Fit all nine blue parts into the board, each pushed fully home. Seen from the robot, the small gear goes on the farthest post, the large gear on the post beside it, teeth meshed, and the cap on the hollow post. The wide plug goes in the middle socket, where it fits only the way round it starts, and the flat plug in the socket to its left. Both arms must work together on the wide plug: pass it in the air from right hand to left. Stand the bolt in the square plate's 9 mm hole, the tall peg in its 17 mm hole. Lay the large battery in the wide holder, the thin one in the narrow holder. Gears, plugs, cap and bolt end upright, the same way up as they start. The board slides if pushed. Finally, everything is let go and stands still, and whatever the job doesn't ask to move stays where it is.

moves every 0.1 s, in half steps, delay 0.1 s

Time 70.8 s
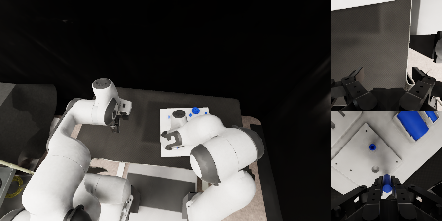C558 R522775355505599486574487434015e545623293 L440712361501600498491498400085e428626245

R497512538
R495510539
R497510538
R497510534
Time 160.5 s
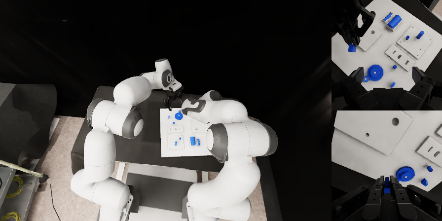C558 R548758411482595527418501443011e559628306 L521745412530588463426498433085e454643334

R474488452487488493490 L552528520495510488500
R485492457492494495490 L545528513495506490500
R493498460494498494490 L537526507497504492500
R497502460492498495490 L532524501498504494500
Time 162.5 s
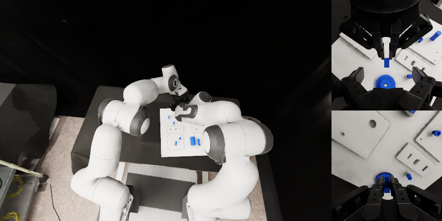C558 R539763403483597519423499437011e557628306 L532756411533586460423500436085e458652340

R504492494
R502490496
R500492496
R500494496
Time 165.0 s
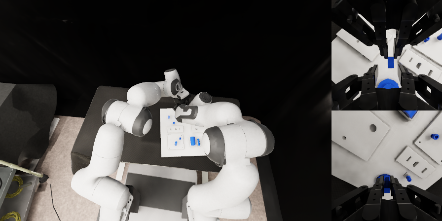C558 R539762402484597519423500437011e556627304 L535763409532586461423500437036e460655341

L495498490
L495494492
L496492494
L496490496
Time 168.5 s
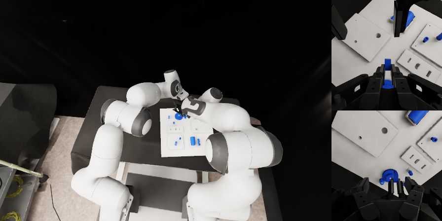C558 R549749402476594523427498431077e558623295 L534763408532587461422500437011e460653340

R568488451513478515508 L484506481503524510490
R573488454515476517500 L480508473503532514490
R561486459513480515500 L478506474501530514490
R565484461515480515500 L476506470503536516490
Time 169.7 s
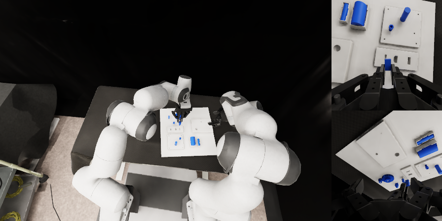C558 R576746392452583528449500414085e565622290 L526770397493593463401488489011e466653337

R490498499 L455516461501524514490
R490498499 L457512465501514510490
R490498499 L462512473503508508490
R492498499 L466510481504506506490
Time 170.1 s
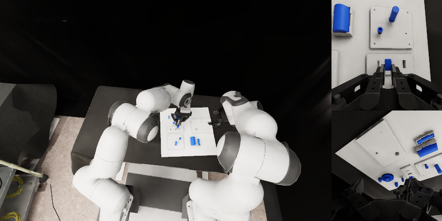C558 R576746392451582529449499414085e565622290 L523774393486592463401484498011e468653336

R494500498 L473508484504504506490
R496500498 L477504488504504504490
R496500496 L483504493504504504490
R498500496 L488502499504504504490
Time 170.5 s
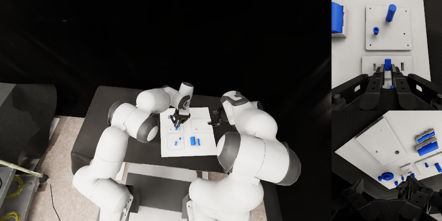C558 R575745392450582529449500414085e565622290 L522776392485592463401484498011e468653336

R498500496 L490504503504502504490
R498500496 L490504503504502504490
R498500496 L490504503504502504490
L490504501502502506490
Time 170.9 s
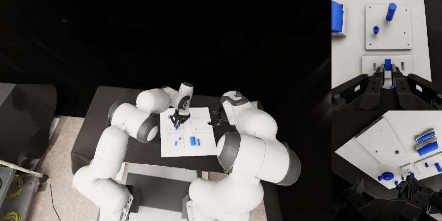C558 R575745392450582529449499414085e565622290 L522776392486592464401484498011e468653336

L490504501502502506490
L490504499502502506490
L490504499502502506490
L492502499
L496502498
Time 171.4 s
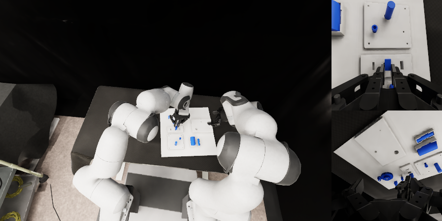C558 R575746392450582529449499414085e565622290 L521777393484592465402483499011e468653336

hold
hold
hold
hold
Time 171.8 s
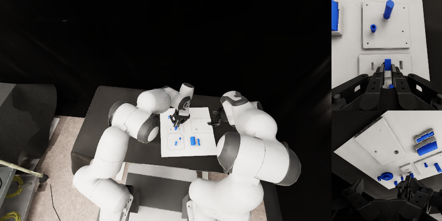C558 R575745391450582529449499414085e565622290 L521777392483592465402482499011e468653336

hold
hold
hold
hold
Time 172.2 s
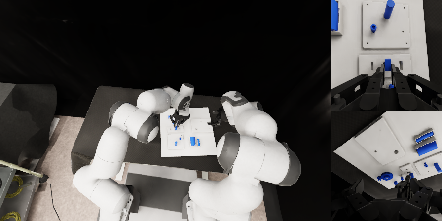C558 R575745391450582529449500414085e565622289 L521777392483592465402481499011e468653336

hold
L502500500
hold
L502502502
L502502502
L504502502
L504504504
L504504504
L506506506
L506506506
L507506508
L509504509
L509504511
L511504511
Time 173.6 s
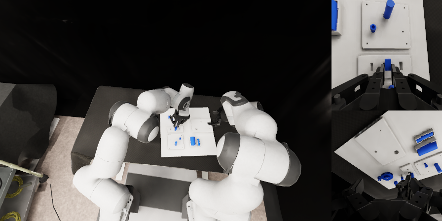C558 R575745391450582529449500414085e565622289 L521778392483592465402481499011e468654336

L511504513
L511506513
L513506515
L513506515
L513506515
L513508515
L513508515
L513510515
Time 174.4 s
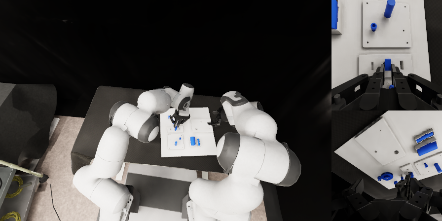C558 R575745391450582529449500414085e565622289 L521778393483592465402481499011e469654336

L513510515
L511510513
L511510513
L511510513
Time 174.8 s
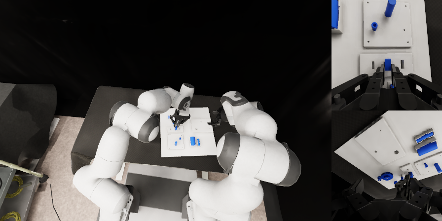C558 R575745391450582529449500414085e565622289 L521778393483592465402481499011e469655337

L511510513
L509510511
L507508510
L507508508
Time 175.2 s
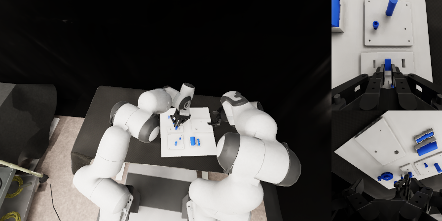C558 R575745391450582529449500414085e565622289 L522778394483592465402481499011e469655337

L504508506
L502502504
L504500504
L504498504
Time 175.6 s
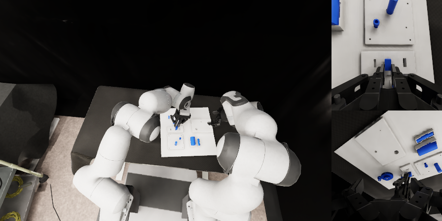C558 R575745391450582529449500414085e565622289 L522780394482592465402481499011e469656337

L504498504
L504498504
L504498504
L504498504
L504498504
L504498504
L504498504
L500498502507500491490
L498498498511500485490
L498498498517498481490
L496498496520498474490
L496498496520498470490
L494498496520498468490
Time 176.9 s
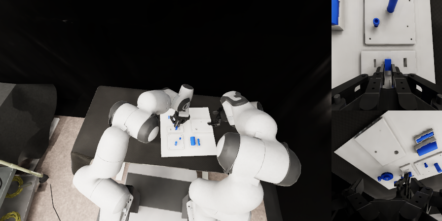C558 R575745391450582529449500414085e565622289 L522780394487595471401486498011e467652335

L494498496518498469490
L494496496518498469490
L496496496514498475490
L498496496509500481490
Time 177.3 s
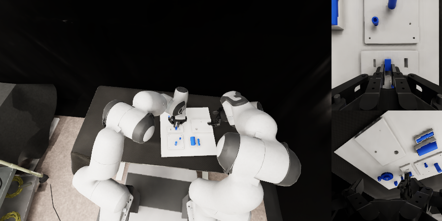C558 R575745391450582529449500414085e565622289 L521781393498598479400497496011e464647333

L498496498505500488490
L498498498501500490490
L498500498501500490490
L498502498501500490490
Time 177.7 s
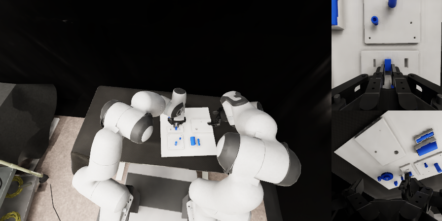C558 R575745391450582529449500414085e565622289 L521781393500598481400499496011e463646332

L498502498501500490490
L498502498501500490490
L498502498501500490490
L498502498501500490490
L498502498501500490490
L498502498501500490490
L498502498501500490490
L498502498501500490490
L498502498501500490490
L498502498501500490490
L498502498501500490490
L498502498501500490490
L498502498501500490490
L498502498501500490529
L498502498501500490529
L498502498501500490529
L491502485496500494518
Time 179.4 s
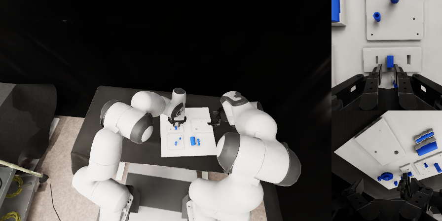C558 R575745391450582529449500414085e565622289 L523780396503599484400502495034e463646333

L484502475492500499506
L486500475494500500500
L490498481
L495494486
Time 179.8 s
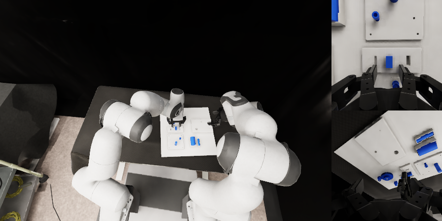C558 R575745391450582529449500414085e565622289 L521782394504598482400503495040e462646333

L497490492
L498488494
L496490496
L496492498
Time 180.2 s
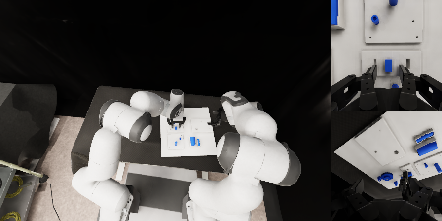C558 R575745391450582529449500414085e565622289 L521781393504598481400503496040e462645333

L496496498
hold
hold
hold
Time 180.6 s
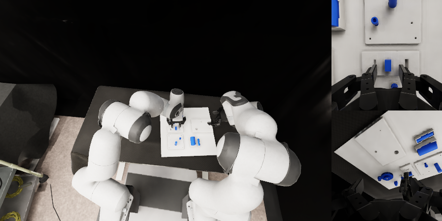C558 R575745391451582529449500414085e565622289 L521781393504598482400503496040e461645332

L500496502
L500488502
L500476504
L500464504
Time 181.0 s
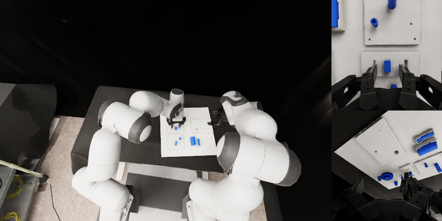C558 R575745391451582529449500414085e565622289 L521780393504598481400503496040e461644331

L500450504
L500442504
L486448529508504501500
L470458554516508503500
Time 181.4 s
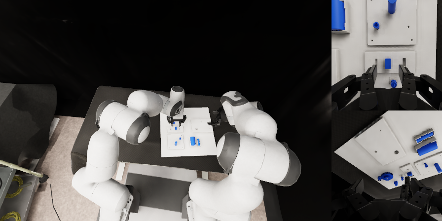C558 R575745391451582529449500414085e565622289 L521772393504598482400503496040e460641329

L466476557516508503500
L455492570520512504500
L458504576525514506500
L462508577525514506500
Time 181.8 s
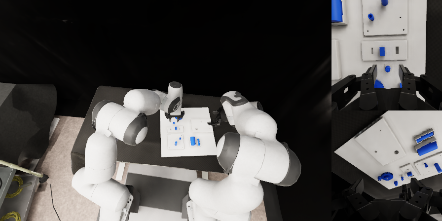C558 R575745391451582529449500414085e565622289 L516768401502599489400502499040e458639328

L474510558520512504500
L480518550516510503500
L485524545514508503500
L487530543512508503500
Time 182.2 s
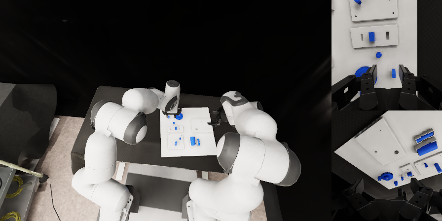C558 R575745391451582529449500414085e565622289 L512768407501600495400501502040e457640328

L487532543510506503500
L491534541510506501500
L495534539508506501500
L497534538508506501500
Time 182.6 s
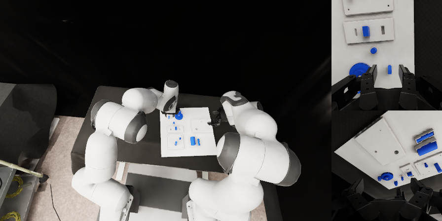C558 R575745391451582529449500414085e565622289 L509770410501600497400501503040e457640330

L499534536508506501500
L501532538508506501500
L503528536506506504500
L505524534506506504500
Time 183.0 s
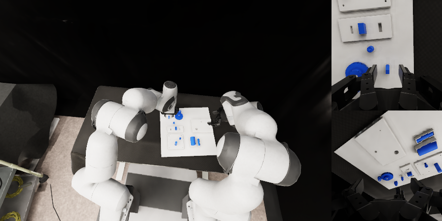C558 R575745391450582529449500414085e565622289 L508773411501600497400501503040e457641331

L507520534506506502500
L508516531506504502500
L508516531506504502500
L508516531506504502500
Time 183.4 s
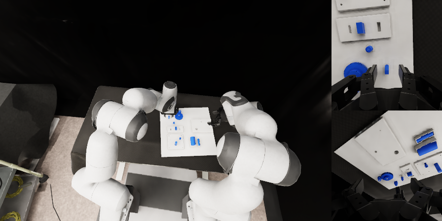C558 R575745391450582529449500414085e565622289 L508773411500600497400501504040e458642331

L508516527506504502500
L506514520
L503510512
L500502504
